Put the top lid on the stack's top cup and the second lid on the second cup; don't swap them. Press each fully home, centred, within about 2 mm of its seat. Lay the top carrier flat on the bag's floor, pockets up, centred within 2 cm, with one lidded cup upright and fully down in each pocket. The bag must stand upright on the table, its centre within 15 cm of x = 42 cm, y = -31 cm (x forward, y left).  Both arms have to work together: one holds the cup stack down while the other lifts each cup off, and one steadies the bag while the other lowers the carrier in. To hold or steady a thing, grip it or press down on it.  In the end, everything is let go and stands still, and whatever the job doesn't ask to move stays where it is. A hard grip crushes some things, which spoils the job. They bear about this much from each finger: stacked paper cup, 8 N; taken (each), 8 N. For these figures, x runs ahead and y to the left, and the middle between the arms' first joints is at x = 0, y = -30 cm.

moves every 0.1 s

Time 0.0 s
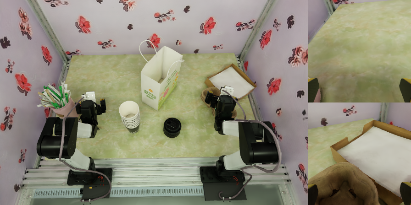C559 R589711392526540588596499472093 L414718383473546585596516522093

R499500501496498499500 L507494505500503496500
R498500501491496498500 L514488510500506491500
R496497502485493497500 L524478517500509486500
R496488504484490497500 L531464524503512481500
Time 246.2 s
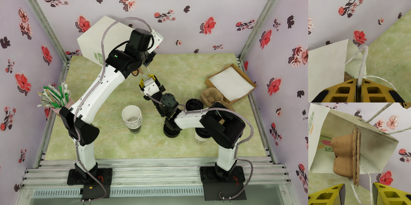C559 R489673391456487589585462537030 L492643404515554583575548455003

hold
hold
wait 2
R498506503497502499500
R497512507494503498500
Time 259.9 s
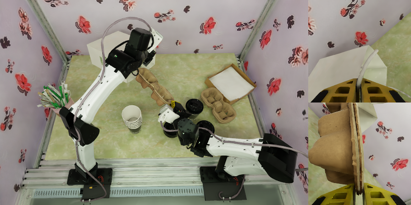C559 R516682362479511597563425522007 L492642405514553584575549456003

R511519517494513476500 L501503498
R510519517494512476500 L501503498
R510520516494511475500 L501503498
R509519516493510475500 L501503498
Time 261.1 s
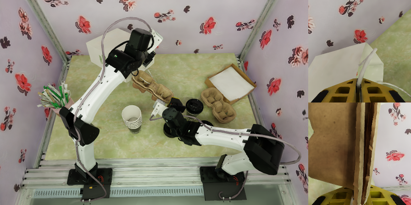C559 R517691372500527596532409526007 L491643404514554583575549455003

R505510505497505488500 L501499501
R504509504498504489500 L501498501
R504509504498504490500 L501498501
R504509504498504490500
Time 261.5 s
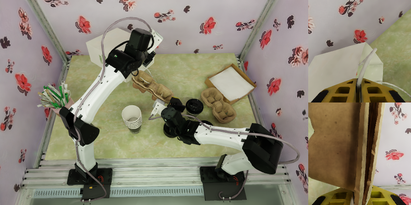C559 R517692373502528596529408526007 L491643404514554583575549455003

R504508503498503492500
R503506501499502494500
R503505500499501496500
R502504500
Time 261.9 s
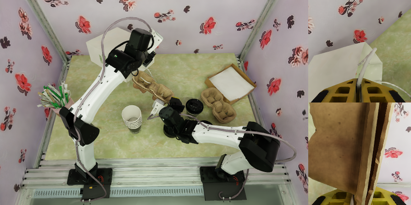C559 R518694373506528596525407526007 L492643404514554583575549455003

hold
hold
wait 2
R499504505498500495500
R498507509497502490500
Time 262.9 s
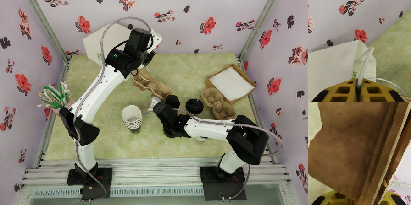C559 R517698380515531594512405529008 L491643404514554583575549455003

R496519510499501495500
R497520506499500497500 L502499500
R497518503 L501498500
R497515501 L501498500
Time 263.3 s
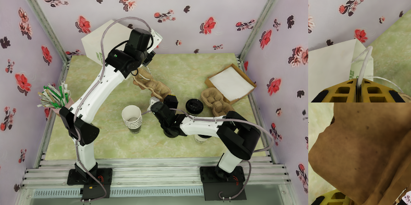C559 R516703382518531593510405529008 L491643405514555583575549455003

R498515499499498499500 L501498499
R499515498498498498500 L501498499
R501517497498498497500 L501498500
R501520496497498497500 L501498500
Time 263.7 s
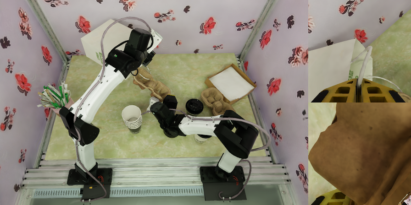C559 R516704383519530593510405529008 L491643405514555583575549455003

R502521495497497496500 L501498500
R502521495496497496500 L501498500
R503520494496497496500 L501498500
R502519494496497496500
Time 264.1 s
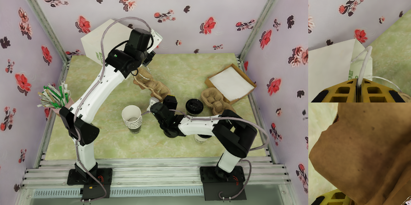C559 R516705383519530594510405528008 L491643405514555583575549455003

R502518494496497496500 L501498500
R502518494496497495500
R502518494495497495500
R502518494495497495500
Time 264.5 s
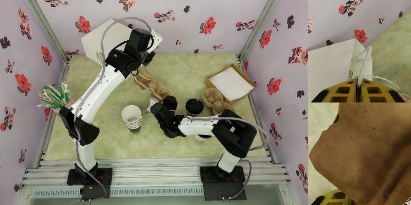C559 R516706383519529594510405528008 L491643404514555583575549455003

R502516495496497496500
R501514495496497496500
R500510497497498497500 L499498501
R498504499498498498506 L499498501
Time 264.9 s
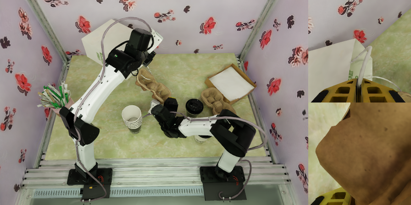C559 R517709382520531593507405530008 L492643404515555582575548455003

R498502500
R498501500 L499499501
R498500499 L499499501
L499499501
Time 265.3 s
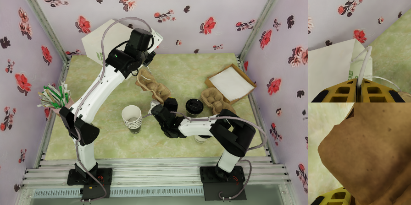C559 R517710382519531593506405531009 L492643404515555582575548455003

L499499501
hold
R499498501
R500498501
R499497501
R499497501
R499497501 L498502501
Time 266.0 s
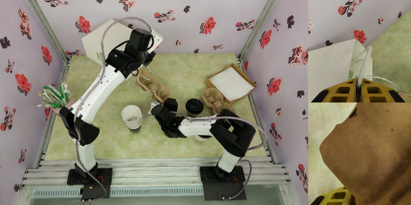C559 R517710382519532593505405532009 L492643404515555582575548455003

R499497501 L496505502
R499497501 L495509503
R498496501 L494509502
R496494502502500504500 L491508501
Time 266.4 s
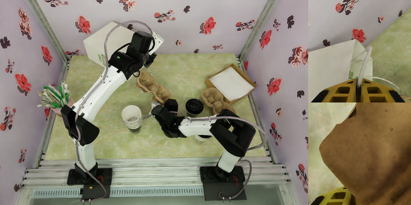C559 R518712381519534592502406535009 L492648407514554583575548455003

R496492502503501505500 L490506498
R497492502504501505500 L489506496
R498492502504501504500 L490508495
R498492502504501504500 L489511495
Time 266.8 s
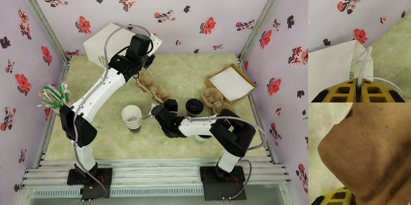C559 R517712381518535592502406535008 L491651408514552584577548457003

R498492502503501504500 L489514495498502503500
R499493502503501503500 L490517494498502503500
R499494501503501503500 L491519494497502504500
R499495501502501502500 L491520493497503504500
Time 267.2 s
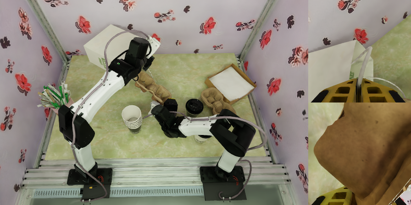C559 R517711382518534592504406534007 L490654409515550586578548459003

R500496501 L491520493496503505500
R501497500 L491518491495503505500
R501497500 L492517490495503505500
R501497500501501501506 L492517489495503506500
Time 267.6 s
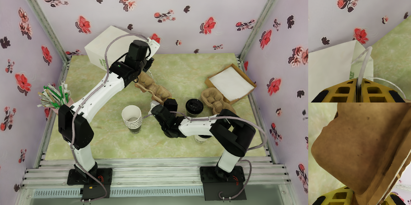C559 R517711382518534593504406533006 L490657409515548586578547460003

R501497500 L492519489494503506500
R501497500 L492517489494503506500
R501497500 L492519489494503506500
R501497500 L491520489494503506500
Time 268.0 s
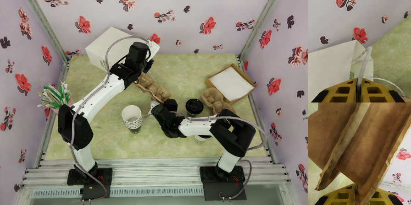C559 R517711382518534593504406533003 L489659409515548586578547460003

R501497500501501501506 L491518489494503506500
R501498500 L492514489494503506500
R501498500 L492510489494503506500
R501498500501501500506 L492510489494503506500
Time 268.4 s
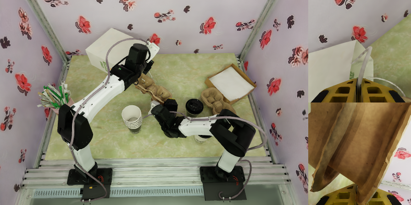C559 R517711382518533593505406533001 L489660410515548586578547460003

L492511489494503506500
L492511489494503506500
R500499500500500500506 L492511489494502506500
L494513491494502506500
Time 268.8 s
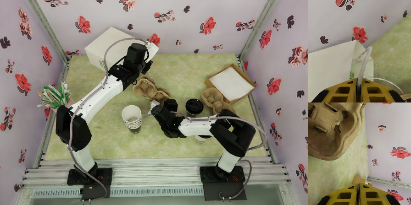C559 R517710382519532593505405532000 L488659409516548586578548459003

L495515492493501505500
L497516494494501505500
L498514496495500503500
L499509498497500502500
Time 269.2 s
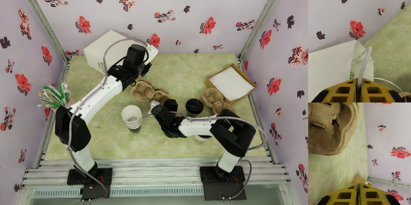C559 R517710382519532593505405532000 L487662407515553584575549455003

L500504499
hold
hold
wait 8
L499503502501499499500
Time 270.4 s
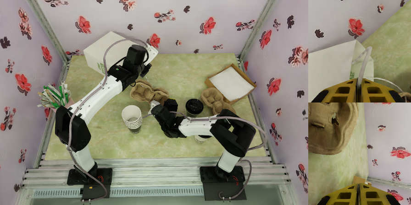C559 R517710382519532593505405532000 L487663407515554583574549455003

L498506504
L496510505502497499500
L495509507503496498500
L493509509504496497500
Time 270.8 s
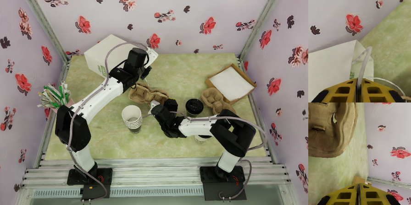C559 R517710382519532593505405532000 L487668407514555582574549454003

L491508510504495497500
L490506511505494497500
L491504510506494496500
L492504509506494496500
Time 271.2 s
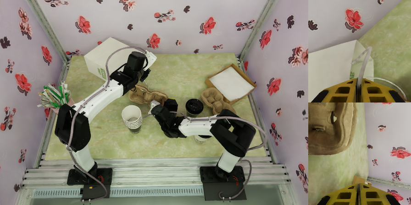C559 R517710382519532593505405532000 L486674408513555583575549456003

L491504509506493497500
L491501508506493497500
L491501508506493497500
L490503508505493497500
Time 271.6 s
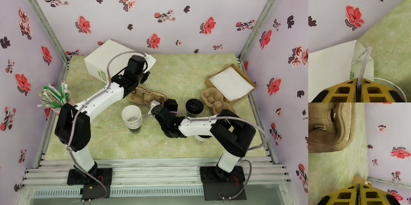C559 R517710382519533593505405532000 L485677408512553584576549458003

L490504508505493497500
L490504508505493497500
L491504507505493497500
L492502507505494498500
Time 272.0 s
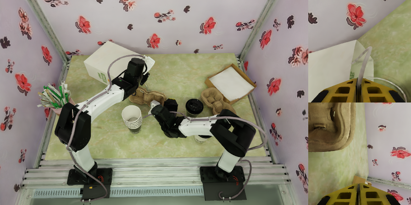C559 R517710382519533593505405532000 L484680409511551585578549461003

L491504506504494498500
L491506505503494499500
L491507505502494499500
L490509505502494500500
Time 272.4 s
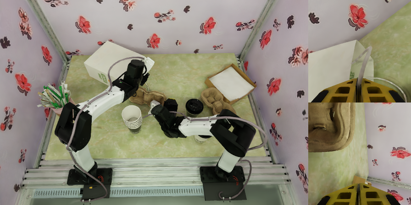C559 R517710382519533593505405532000 L483681409510549587580548463003

L490511504501494500500
L490510504501494500500
L491510504500495501500
L491509503499495501500
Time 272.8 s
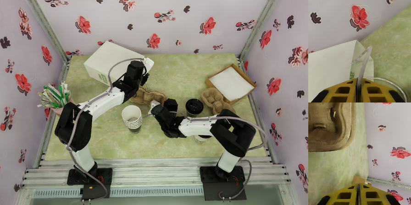C559 R517710382519533593505405532000 L483681409510547588581548465003

L491509503499495501500
L491509503499495501500
L492509503499496502500
L493508503499496502500
